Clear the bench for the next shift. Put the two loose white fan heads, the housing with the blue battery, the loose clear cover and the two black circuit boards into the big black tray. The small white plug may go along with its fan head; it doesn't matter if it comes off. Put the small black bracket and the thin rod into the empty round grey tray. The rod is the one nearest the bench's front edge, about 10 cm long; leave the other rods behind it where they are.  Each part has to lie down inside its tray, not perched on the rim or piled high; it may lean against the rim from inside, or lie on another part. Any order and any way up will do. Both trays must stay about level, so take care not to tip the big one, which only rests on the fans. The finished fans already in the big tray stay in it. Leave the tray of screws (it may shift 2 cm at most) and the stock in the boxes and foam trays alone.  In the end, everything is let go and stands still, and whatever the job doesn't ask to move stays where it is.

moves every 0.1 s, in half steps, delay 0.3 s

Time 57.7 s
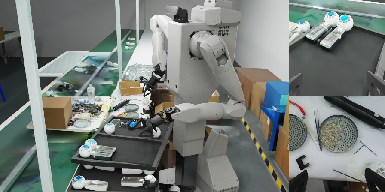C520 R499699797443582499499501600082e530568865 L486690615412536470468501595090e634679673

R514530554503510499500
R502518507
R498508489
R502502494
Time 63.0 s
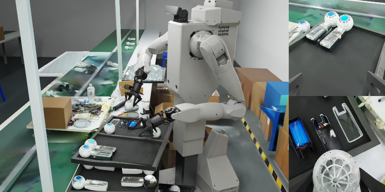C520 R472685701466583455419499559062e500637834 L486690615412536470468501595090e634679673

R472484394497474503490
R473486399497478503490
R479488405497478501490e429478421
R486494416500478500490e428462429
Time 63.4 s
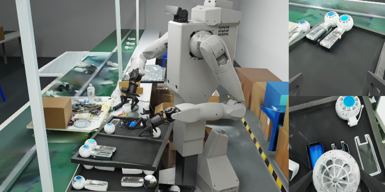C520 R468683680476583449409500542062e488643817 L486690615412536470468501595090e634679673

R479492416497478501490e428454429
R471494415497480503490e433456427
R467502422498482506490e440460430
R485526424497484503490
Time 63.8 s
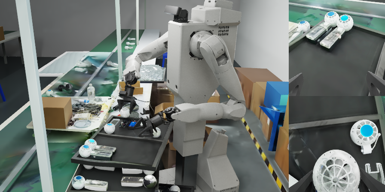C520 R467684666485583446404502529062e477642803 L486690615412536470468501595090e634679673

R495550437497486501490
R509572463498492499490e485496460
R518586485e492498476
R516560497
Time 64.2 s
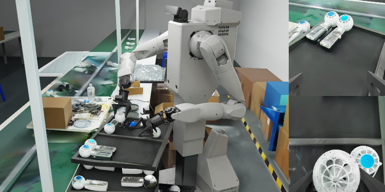C520 R461688652488582443402499519062e469637792 L486690615412536470468501595090e634679673

R506532496
R503516499
R509512499
R513508500501500498514e496494499
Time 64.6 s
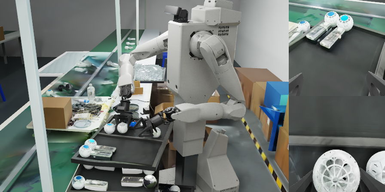C520 R463702651489582444402499518062e468637788 L486690615412536470468501595090e634679673

R510504502501500498514e494492498
R506500500500500500511
R499494497
R501496498
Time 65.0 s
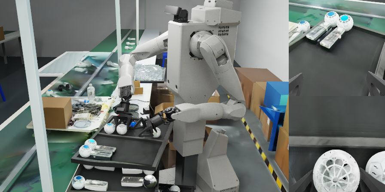C520 R465705651491583445402501518073e468638788 L486690615412536470468501595090e634679673

hold
hold
hold
hold
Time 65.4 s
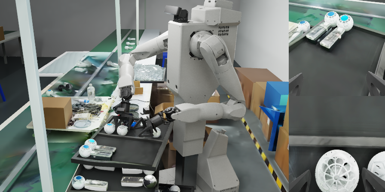C520 R465703651490582444402500518074e468637787 L486690615412536470468501595090e634679673

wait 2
R500488500
R500476500
R501452509
R498436518
R504448553505502498489
R507474586510504497489e497456567
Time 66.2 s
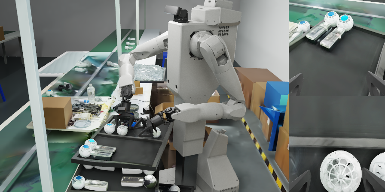C520 R467700650491582444402501517074e467635789 L486690615412536470468501595090e634679673

R517502612514504497486e508458584
R522514623514502497493
R517512619513504498488
R522518623514506497492
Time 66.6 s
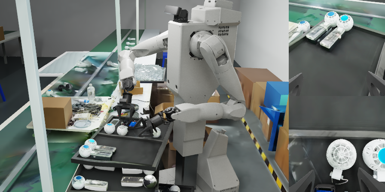C520 R470693663492585448402502518059e468630798 L486690615412536470468501595090e634679673

R529524625515504495488
R532524624515504493493
R526520622515504495488
R526518618514504497493
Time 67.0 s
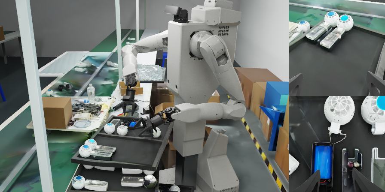C520 R474694685492589455402501521043e473624815 L486690615412536470468501595090e634679673

R526518618514504497489
R528518616513504494493e568476582
R526516616513504494494e573474580
R531520620515506495500
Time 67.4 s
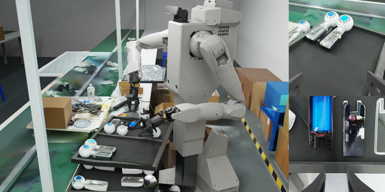C520 R479698707493593463403501523028e483618831 L486690615412536470468501595090e634679673

R534522625515506493500
R530520617515504495500
R524516615514504497500
R526516616515504495500e577454558
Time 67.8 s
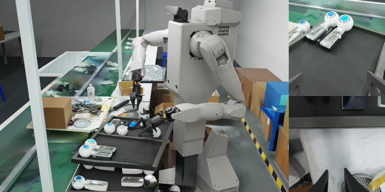C520 R485701728495596471403503525023e495612845 L486690615412536470468501595090e634679673

R529516619513504494500e580448554
R535520632515504495500e583438553
R549526654518506492500e587422553
R549526664520508490500e585412548
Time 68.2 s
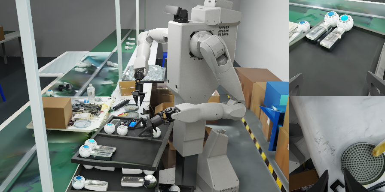C520 R487702746495597478404501527023e507602855 L486690615412536470468501595090e634679673

R540520659520506492500e574410537
R538518648519506494500
R536524641517504495500
R538526635515504493500
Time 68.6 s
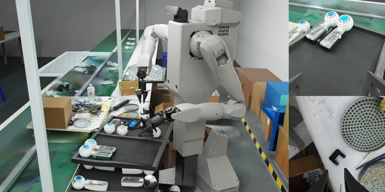C520 R495706771500599487405504530023e520591862 L486690615412536470468501595090e634679673

R527530603513504494500
R518534573510504497500e496480499
R511532536505502498500e482498496
R514534514
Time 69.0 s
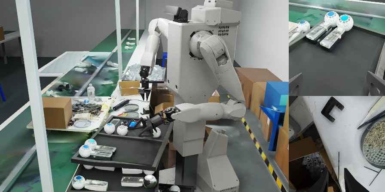C520 R501711795502600497405503532023e528580865 L486690615412536470468501595090e634679673

R518528509
R513516505
R504504501
hold
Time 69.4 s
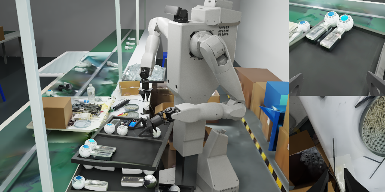C520 R502716799503600499406503533023e527578865 L486690615412536470468501595090e634679673

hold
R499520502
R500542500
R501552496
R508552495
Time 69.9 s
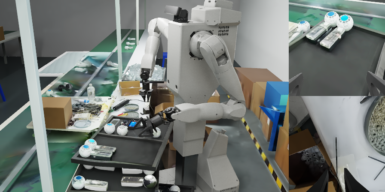C520 R502717800503600499406503533023e526581865 L486690615412536470468501595090e634679673

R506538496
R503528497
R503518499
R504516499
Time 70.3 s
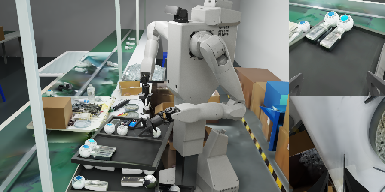C520 R502726799503600499406503533023e524586864 L486690615412536470468501595090e634679673

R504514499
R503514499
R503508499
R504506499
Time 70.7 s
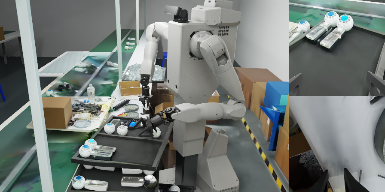C520 R502729799503600499406503533023e523589864 L486690615412536470468501595090e634679673

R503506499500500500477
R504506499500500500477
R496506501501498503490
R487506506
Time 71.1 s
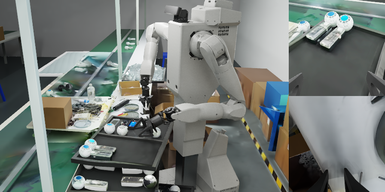C520 R503729799504600499406505534010e522589864 L486690615412536470468501595090e634679673

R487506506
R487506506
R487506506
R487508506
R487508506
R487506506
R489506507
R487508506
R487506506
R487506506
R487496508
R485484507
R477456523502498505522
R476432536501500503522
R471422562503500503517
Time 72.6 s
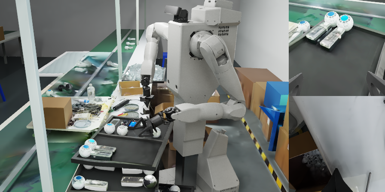C520 R503729798504600498406505533000e523587864 L486690615412536470468501595090e634679673

R464428576
R472460564
R481488546e503466497
R491510524e491492497
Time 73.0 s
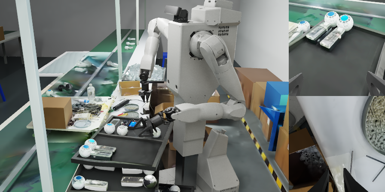C520 R499716807503600499405504532021e527577865 L486690615412536470468501595090e634679673

R504522506
R516520502
R510510497
hold
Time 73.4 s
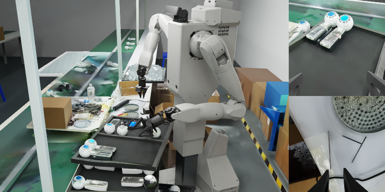C520 R495715814501600500405501532021e529571865 L486690615412536470468501595090e634679673

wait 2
R500520500
R501540498
R504552495
R510552491
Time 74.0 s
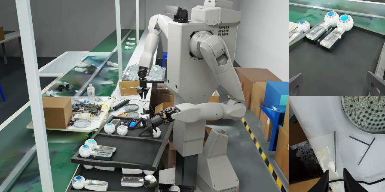C520 R496716813501600500405501532021e528574865 L486690615412536470468501595090e634679673

R506538494
R501528496
R501518498
R502514501
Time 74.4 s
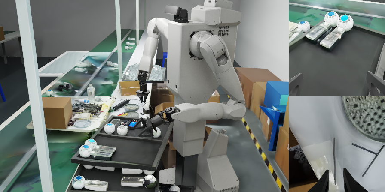C520 R496726813502600500405502532021e526580865 L486690615412536470468501595090e634679673

R504512499
R503512499
R503508499
R503506499
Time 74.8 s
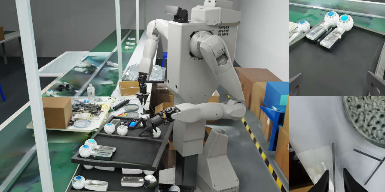C520 R496728813502600500405502532021e524582865 L486690615412536470468501595090e634679673

R503504499500500500479
R503502499500500500479
R496502501499500502491
R492504504
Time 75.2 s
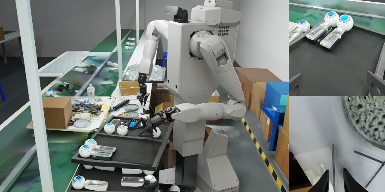C520 R497729812503600499406503533009e524583864 L486690615412536470468501595090e634679673

R492504504
R490504503
R490504503
R492504504
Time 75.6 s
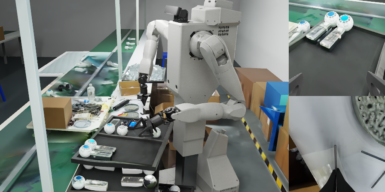C520 R498729812504600499406504533002e524582865 L486690615412536470468501595090e634679673

R492504504
R490504503
R490504503
R490504503
R492504504
R492504504
R492494504
R490484503
R489464490501490503499
R486448474501482503499
R480448450499468502499
R471458432499456502499
R465472419499450502499
R466480405498448499499
R466486399498446499499
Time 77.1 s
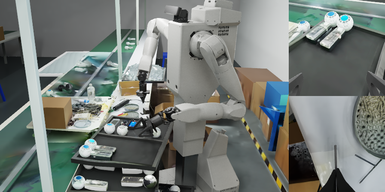C520 R494719805502600501401502512001e524582864 L486690615412536470468501595090e634679673

R465486398497446501499
R459484400497446501499
R458482400498446499499
R453480396497446501499
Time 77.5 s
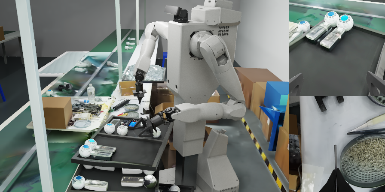C520 R487716788502600502403502475001e519591862 L486690615412536470468501595090e634679673

R451478393495446502499
R454480398496448501499
R454484405497450501499
R466502424497462503499e472572460
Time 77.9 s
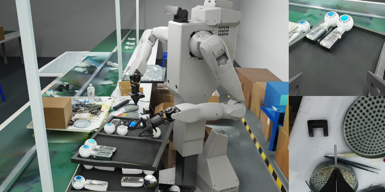C520 R480712770503600502420503440001e512604857 L486690615412536470468501595090e634679673

R479518439497472503499e484564467
R507538475501484498499e499546480
R530548500502494494499
R518526504
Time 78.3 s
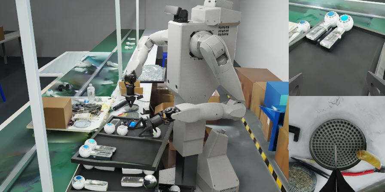C520 R470710753498600499440498420001e505616850 L486690615412536470468501595090e634679673

R501506503
hold
R495498502
R496498501
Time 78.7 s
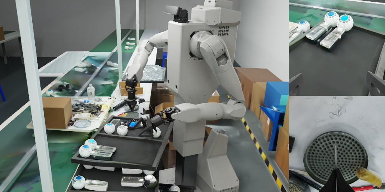C520 R476717754502600501442502418001e505620848 L486690615412536470468501595090e634679673

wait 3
R499508502
R501516504
R502532505
R506542506
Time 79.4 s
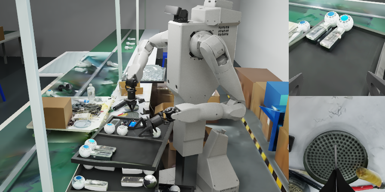C520 R475717754502600501442502418001e506621848 L486690615412536470468501595090e634679673

R511540506
R513532500
R507516498
R507508498
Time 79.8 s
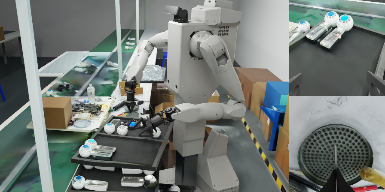C520 R474723756500600502441502419001e506622848 L486690615412536470468501595090e634679673

R504504499501498498514
R504504499501498498511
R505504498500500500509
R505502498
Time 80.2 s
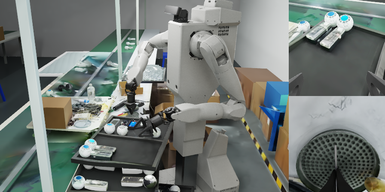C520 R474724756501600501442501419003e506623847 L486690615412536470468501595090e634679673

R504502501
hold
hold
hold
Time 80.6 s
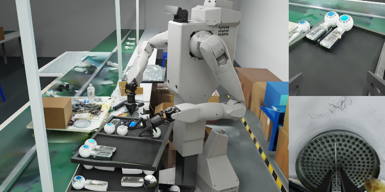C520 R474724756501600501442502418012e506623848 L486690615412536470468501595090e634679673

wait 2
R500488500
R500476500
R509460510499506497524
R519452518496514494524
R523454536495522496529
R532464548495524496517
R547474553495526492518
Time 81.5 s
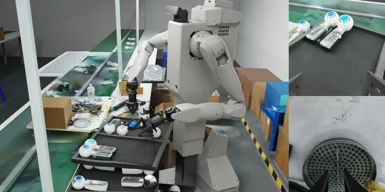C520 R478719755504600499439502420034e507619850 L486690615412536470468501595090e634679673

R553478553493528489510
R549484554495530490506
R546488550495528490500
R537502539496522494500
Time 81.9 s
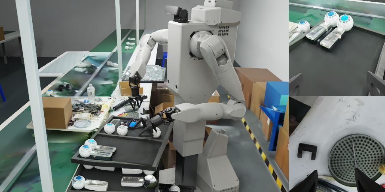C520 R486713762509599491426501433058e512607856 L486690615412536470468501595090e634679673

R530514530499516496500
R518520515501508496500
R506520502
R499512497
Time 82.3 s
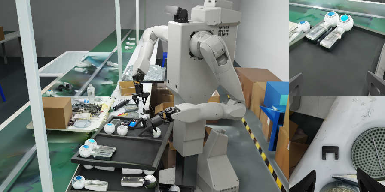C520 R493713770511599487416503446059e516598860 L486690615412536470468501595090e634679673

R499506497
hold
hold
hold
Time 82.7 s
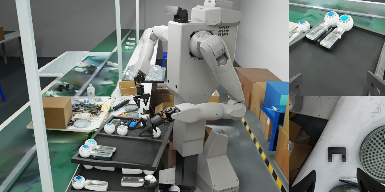C520 R494716770512598487415504447059e516599860 L486690615412536470468501595090e634679673

hold
R499520496
R500540494
R505552491
R510550489
R507536492
R504526495
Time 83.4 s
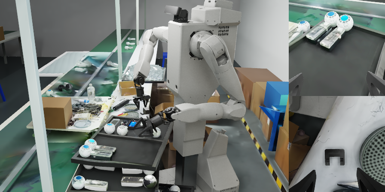C520 R494721769512598487416503446059e516603859 L486690615412536470468501595090e634679673

R501516498
R499512502
R500508500
R499508502
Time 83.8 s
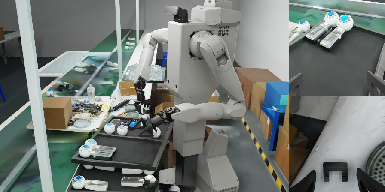C520 R495727768512598487416503446059e515608858 L486690615412536470468501595090e634679673

R499506502500502500460
R499502502500502500460
R502500501500500500460
R502500501500500500466
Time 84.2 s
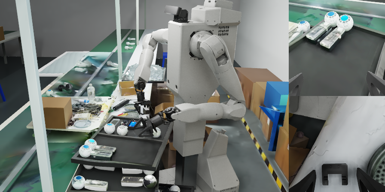C520 R495728768512598487415503447045e515609857 L486690615412536470468501595090e634679673

R501500503500500500466
R502500501500500500466
hold
hold
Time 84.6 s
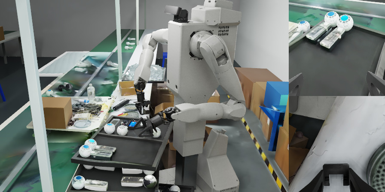C520 R495728768512598487415503447035e515608858 L486690615412536470468501595090e634679673

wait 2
R500490500
R498480499500504500490
R492460497500514500490
R482444496500524500490
R472446496501536503490
R469456493501546503490
R472474490501550503490
R474486489499550502490
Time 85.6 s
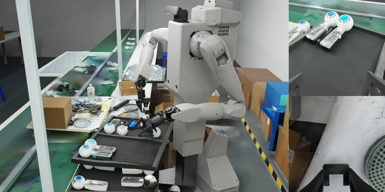C520 R495721767511598485408504461035e516605859 L486690615412536470468501595090e634679673

R474494490500550500490
R476498489501550498490
R475500487500550500490
R475498487500550500490
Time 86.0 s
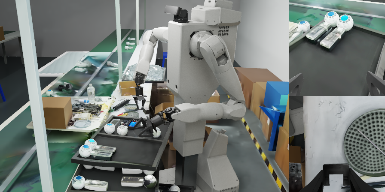C520 R489717764504598482400503497035e516603859 L486690615412536470468501595090e634679673

R478500486500550500490
R478502484500550500490
R477508481498542499490
R475516480499534497490
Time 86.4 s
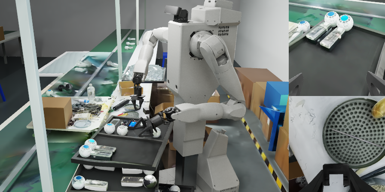C520 R484716763497599483406502534035e515605859 L486690615412536470468501595090e634679673

R473528480498522499490
R473534480497510501490
R484530486
R491522490
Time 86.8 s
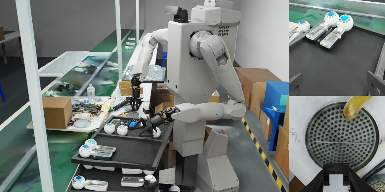C520 R479720761493599485417503556035e515610857 L486690615412536470468501595090e634679673

R494512494
R497506497
R498500495498500499514
R498498495498500499511
